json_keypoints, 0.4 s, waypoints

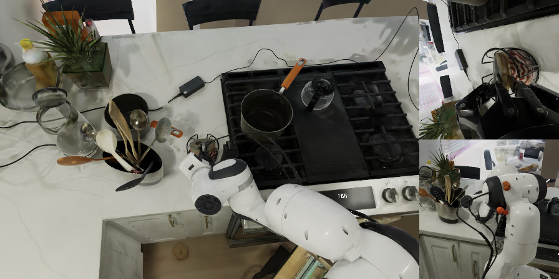R 622 -139 77, 57 -51 -65, -48 44 -76, 21. Camera 298 162 1031, 32 -33 -89, -72 -69 0
{"arm": {"points": [553.4, -78.0, 154.8, 631.4, -147.8, 92.7, 611.8, -129.6, 61.3]}}

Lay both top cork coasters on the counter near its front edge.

{"arm": {"points": [555.0, -80.3, 164.1, 629.4, -144.1, 94.2, 619.7, -135.6, 79.0]}}
